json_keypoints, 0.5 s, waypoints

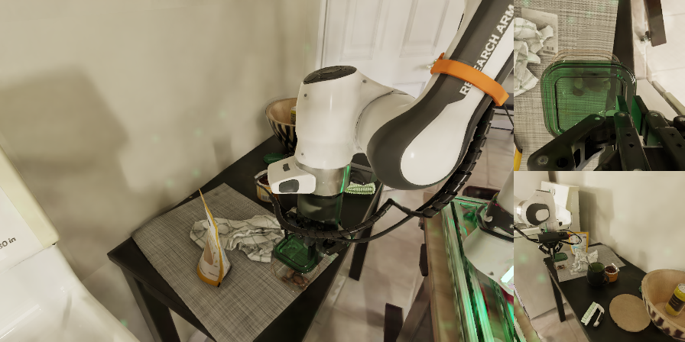R 354 194 104, -2 4 -100, -95 30 3, 12. Camera 282 573 542, 38 -76 -54, -91 -42 -4
{"arm": {"points": [356.6, 189.1, 223.8, 368.9, 189.2, 103.4, 338.7, 198.7, 104.4]}}

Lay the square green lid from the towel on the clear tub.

{"arm": {"points": [365.8, 192.4, 197.9, 369.8, 192.2, 77.5, 350.6, 198.3, 78.6]}}
